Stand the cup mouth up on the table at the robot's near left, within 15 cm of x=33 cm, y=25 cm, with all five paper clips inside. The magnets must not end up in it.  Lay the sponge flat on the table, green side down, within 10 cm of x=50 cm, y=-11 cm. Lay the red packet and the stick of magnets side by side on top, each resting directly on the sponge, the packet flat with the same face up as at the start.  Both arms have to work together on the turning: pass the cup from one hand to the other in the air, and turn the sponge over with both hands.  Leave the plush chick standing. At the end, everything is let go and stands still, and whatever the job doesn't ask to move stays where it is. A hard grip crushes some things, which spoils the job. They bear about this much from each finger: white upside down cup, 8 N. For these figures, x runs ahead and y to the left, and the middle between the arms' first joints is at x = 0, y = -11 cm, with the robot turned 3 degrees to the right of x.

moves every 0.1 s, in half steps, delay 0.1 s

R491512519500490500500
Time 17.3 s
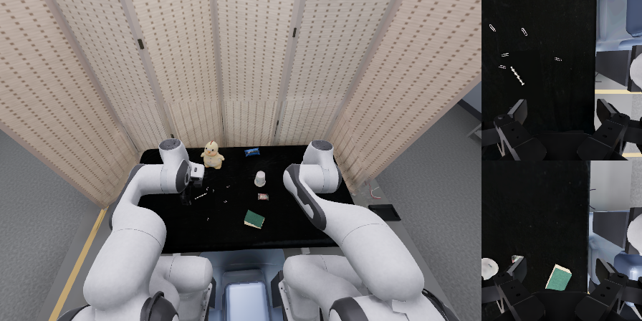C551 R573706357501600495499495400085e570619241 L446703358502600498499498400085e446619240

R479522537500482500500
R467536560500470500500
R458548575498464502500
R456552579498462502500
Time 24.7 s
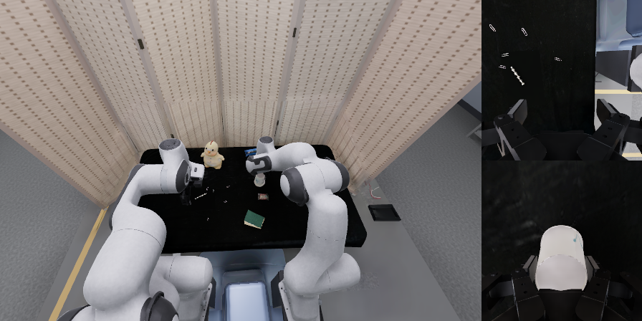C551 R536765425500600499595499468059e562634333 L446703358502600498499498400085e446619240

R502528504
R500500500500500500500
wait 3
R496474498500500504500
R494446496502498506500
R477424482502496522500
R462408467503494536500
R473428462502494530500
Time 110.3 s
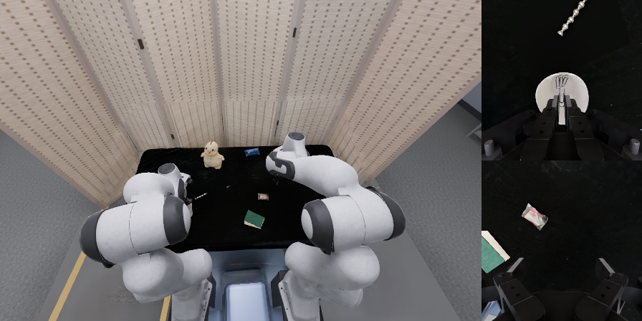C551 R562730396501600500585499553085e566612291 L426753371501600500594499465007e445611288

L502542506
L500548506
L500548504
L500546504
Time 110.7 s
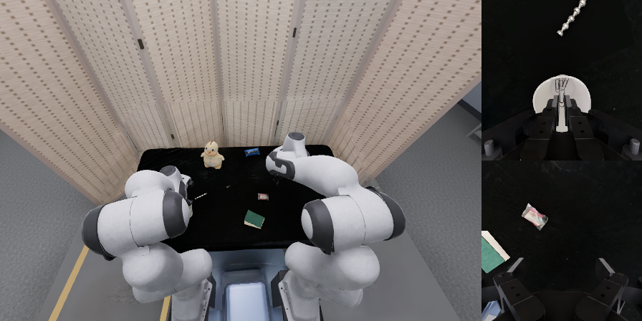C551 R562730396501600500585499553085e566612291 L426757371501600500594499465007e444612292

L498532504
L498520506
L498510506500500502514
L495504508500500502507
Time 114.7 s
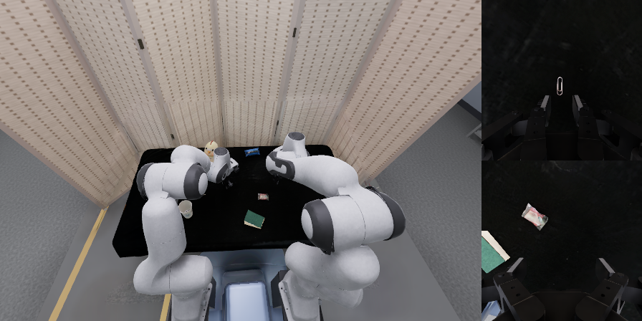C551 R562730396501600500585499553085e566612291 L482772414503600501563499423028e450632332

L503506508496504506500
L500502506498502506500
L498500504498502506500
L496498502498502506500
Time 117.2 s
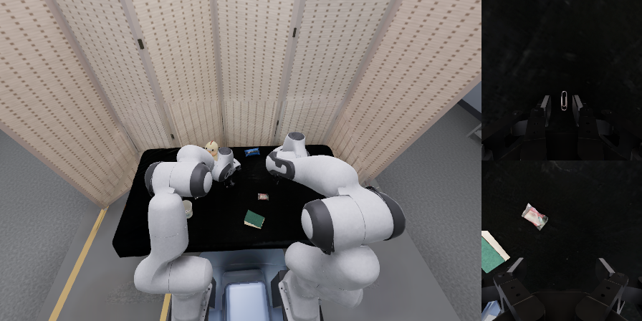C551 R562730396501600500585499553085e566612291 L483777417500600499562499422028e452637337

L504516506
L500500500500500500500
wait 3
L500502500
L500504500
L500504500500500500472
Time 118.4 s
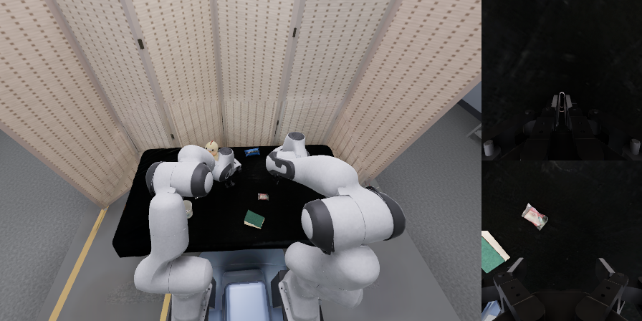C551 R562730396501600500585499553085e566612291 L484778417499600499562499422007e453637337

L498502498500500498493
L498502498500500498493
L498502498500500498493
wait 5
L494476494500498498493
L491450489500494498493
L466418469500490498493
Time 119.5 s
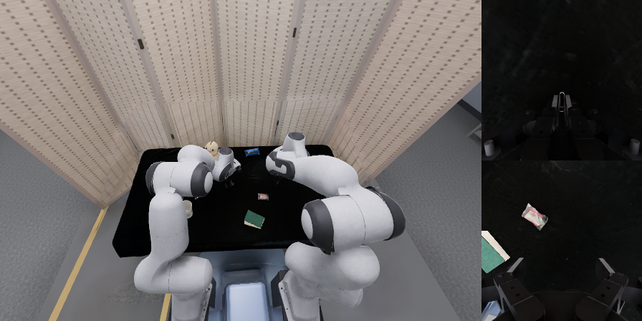C551 R562730396501600500585499553085e566612291 L483778418499600499563500422007e452636336

L446390446500488498493
L431390427500488500493
L426402414500492500493
L428418410498494500493
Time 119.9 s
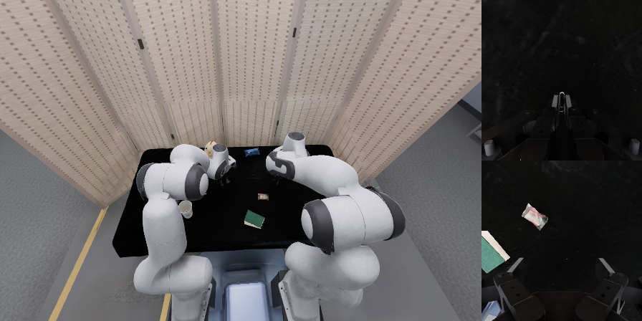C551 R562730396501600500585499553085e566612291 L475767415499600500568500427007e450630330

L454442424
L455450426498498498493
L453454426498498498493
L444452422498498498493
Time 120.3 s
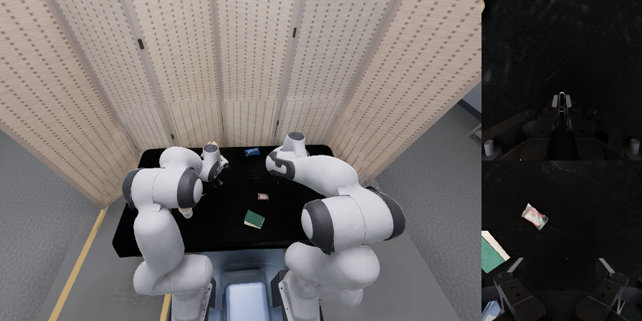C551 R562730396501600500585499553085e566612291 L466760406499600500571500430007e448622319

L455458434
L451456434500498498493
L449454432502498498493
L441452427502496498493
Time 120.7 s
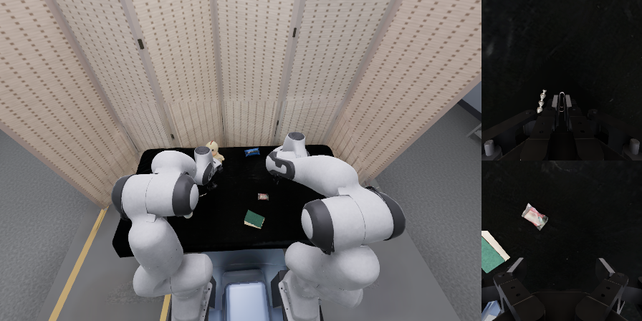C551 R562730396501600500585499553085e566612291 L458756399499600499573500432007e446618311

L452458438
L447458436502498498493
L445456434500498498493
L437454427500498498493
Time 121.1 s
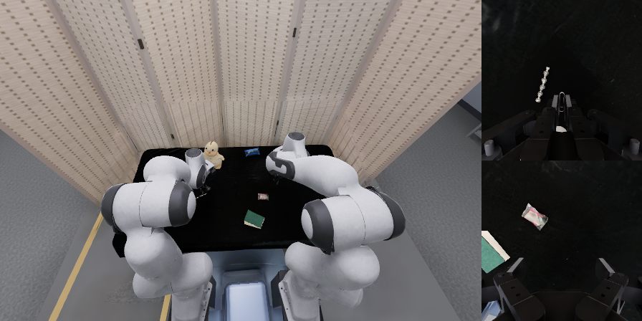C551 R562730396501600500585499553085e566612291 L449752392500600500576500435007e446615302

L450460438
L449466436500498498493
L445472432500496498493
L441476427
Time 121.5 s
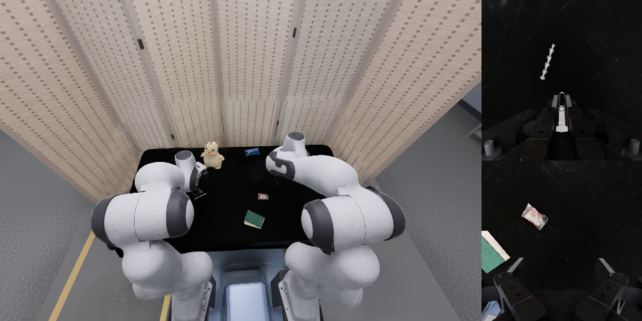C551 R562730396501600500585499553085e566612291 L440748385500600500578500437007e446612294

L451480436500498498493
L462492445502498498493
L473504454
L479512460502500498493
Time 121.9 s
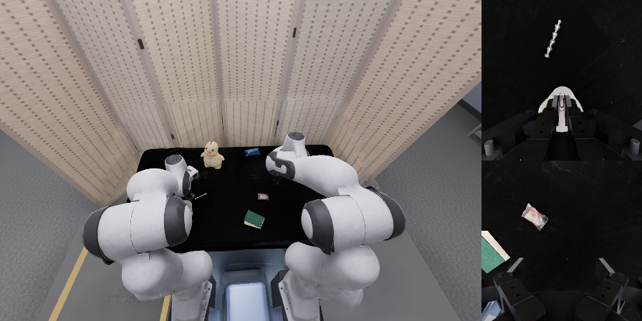C551 R562730396501600500585499553085e566612291 L432748378500600499580500440007e446611288

L482514469
L484512475504500498493
L485510481
L487508485
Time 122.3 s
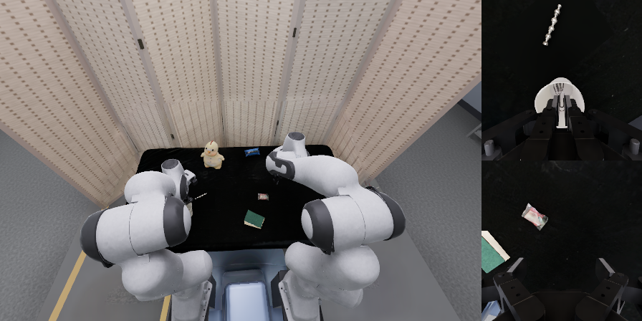C551 R562730396501600500585499553085e566612291 L429750373500600498581499441007e446611287

L487508487504502498493
L489508487
L489510487504500498493
L493508491
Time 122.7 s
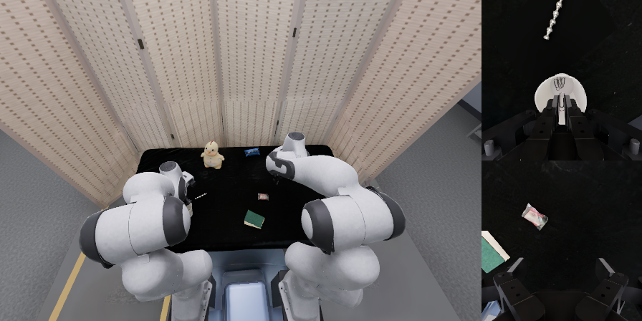C551 R562730396501600500585499553085e566612291 L427751372500600498582499442007e445611287

L494506494
L498502498
hold
hold
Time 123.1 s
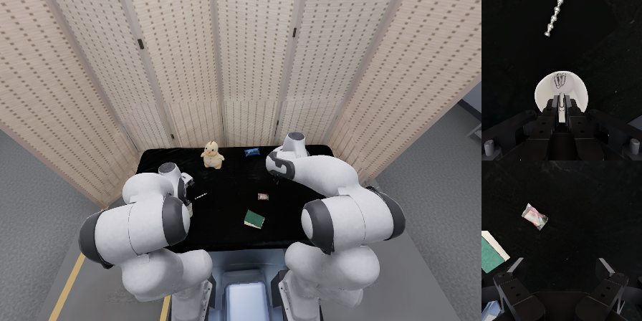C551 R562730396501600500585499553085e566612291 L426752371500600498582499443007e445611287

R485514481500494500500 L500518502
R471528464500486500500 L500532504
R454542446500478500500 L500538504
R445546436500474500500 L500540504
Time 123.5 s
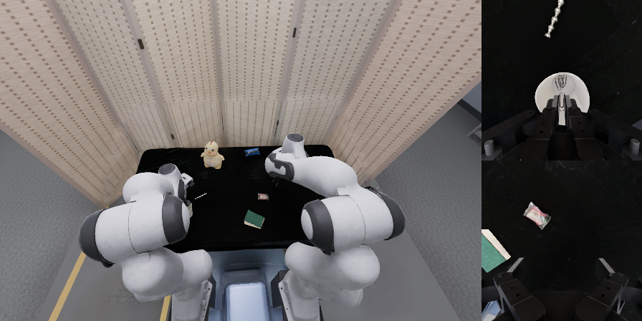C551 R560733394501600499583500556085e565612291 L426754371500600500582500443007e445612289

R445546430502472498500 L500536504
R464530447502480498500 L500526504
R466528447502480498500 L500522504
R464530447502478498500 L498520506
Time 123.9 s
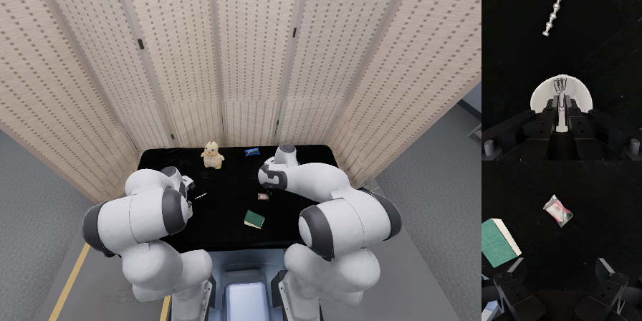C551 R552741385500600499576501565085e563612289 L426759371501600500582499443007e443612294

R454538440502474498500 L498522506
R464530449502478498500 L498520506
R462532447502478498500 L498514504
R460534445504476500500 L498508506
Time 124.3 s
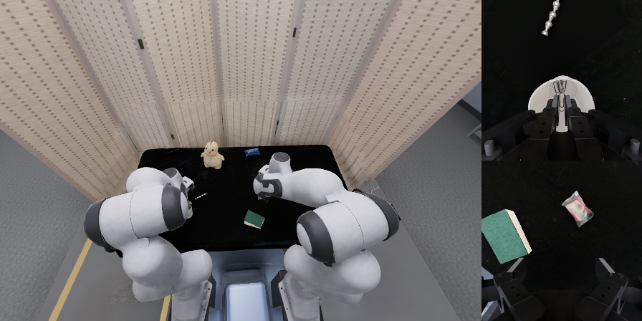C551 R546746378501600499569501573085e561612287 L426761371501600500582499443007e442613296

R454540440504474500500 L498504506
R464530451502480500500 L498502506
R462534449502478498500 L498502506500502500514
R460538451502476500500 L498502506500502500507
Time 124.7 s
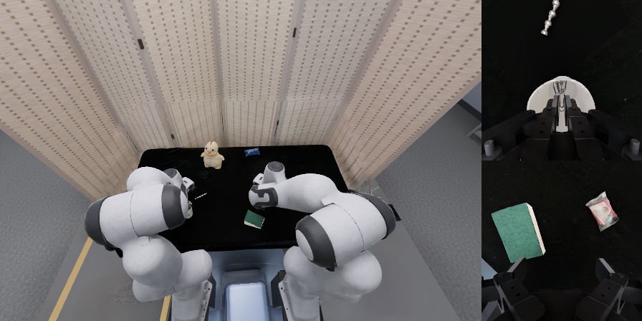C551 R539752370501600499561500580085e560612286 L426762371501600500582499443007e442613297

R452546444502474500500 L498502506500502500506
R459540455500478500500 L498502506
R459548455500478502500 L500500504
R459558457500476502500
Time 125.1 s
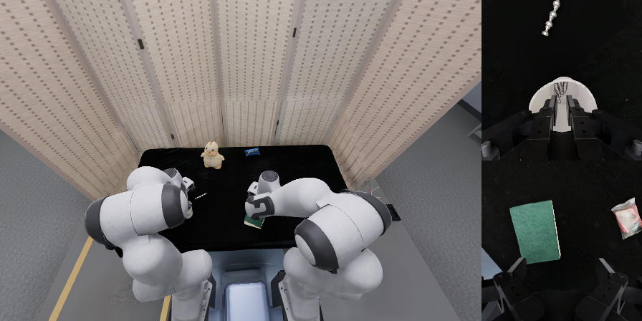C551 R534758362501600500552499586085e559612287 L426762372501600500581499442013e442613298

R453568452498474502500
R459558461498480502500
R468540474496490504500 L500480498
R479522490498496506500 L500460498
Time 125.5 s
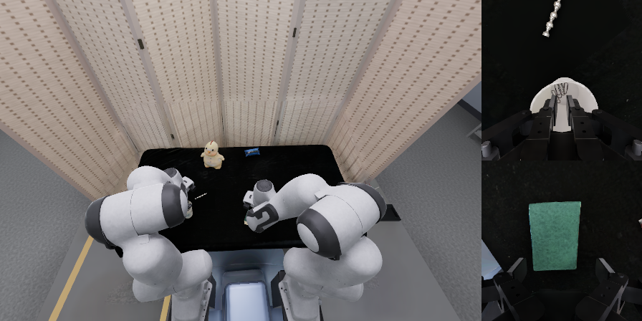C551 R529765356503600501541498591085e561613294 L426762372501600500581499442013e442613297

R488510501 L500430496500498500500
R494504506 L501404492500494500500
R498502504 L503406488500494500500
R498502504 L503406484500484500500
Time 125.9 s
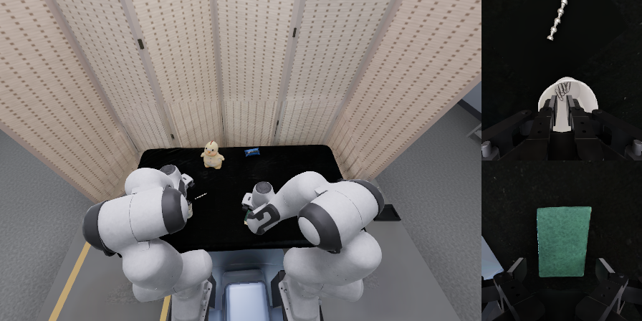C551 R528767355501600501540499592085e563614297 L425756373501600501581500442013e443612293

R498502504 L507416481500476498500
R498502502 L507426481500470498500
R496502502 L509444483498474498500
R496502502 L511450483498476498500
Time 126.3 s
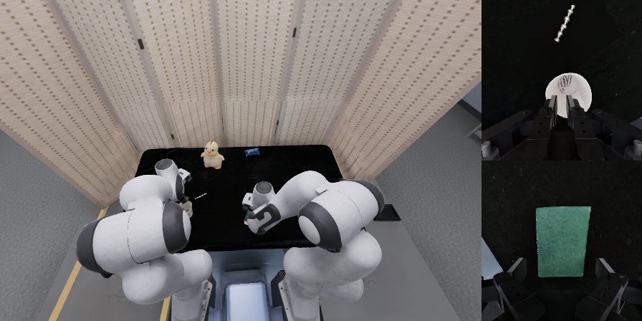C551 R528767355501600501539499592085e563614297 L424745373500600502585501448013e447611282

R496500502 L511458483498478498500
L511460485498478498500
L511464485498480498500
L511464485498480498500
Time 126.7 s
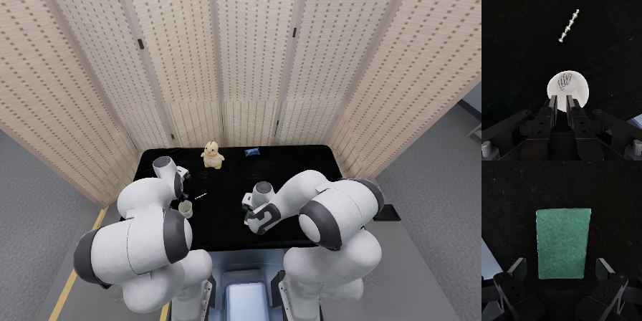C551 R527767355500600501540499592085e563614298 L424740373500600503589501454013e448611278

L513466485498482498500
L513466485498482498500
L513470485498484498500
L513476485498486498500
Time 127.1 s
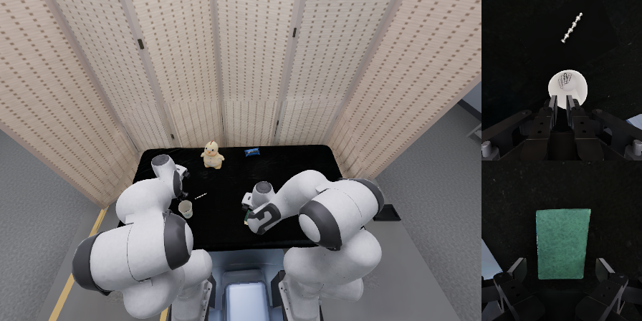C551 R527767356500600501540499592085e563614298 L424737373500600503591501459013e449611275

L513482485496488500500
L515486487496490500500
L515488487496492500500
L513488487496492500500
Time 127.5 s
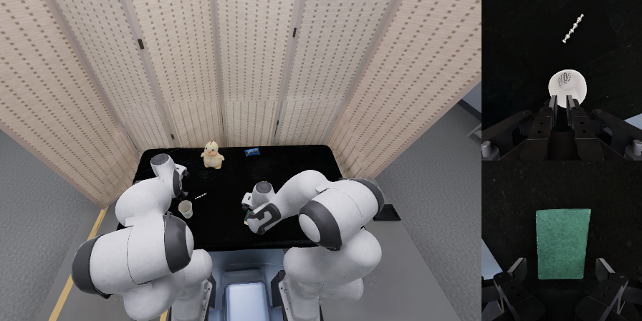C551 R527767356500600501540499592085e563614298 L424736373500600503592501462013e450611274

L511488489498494500500
L507490492
L504494494
L502500496
